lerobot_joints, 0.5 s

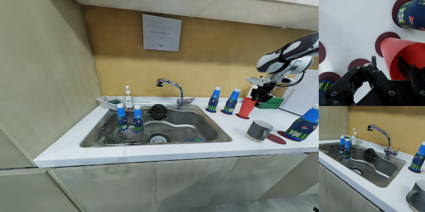R joints -30 38 -4 -72 5 115 69, 643 -406 144, 10 -1 -100, 96 -25 10, 44. Camera 122 382 379, 89 -13 -43, -12 -99 5
{"j1.pos": -30.4, "j2.pos": 38.3, "j3.pos": -3.9, "j4.pos": -72.1, "j5.pos": 5.2, "j6.pos": 115.2, "j7.pos": 69.0, "grip.pos": 51}

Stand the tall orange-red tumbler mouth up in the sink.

{"j1.pos": -30.3, "j2.pos": 38.3, "j3.pos": -4.2, "j4.pos": -72.2, "j5.pos": 5.3, "j6.pos": 115.2, "j7.pos": 68.9, "grip.pos": 52}
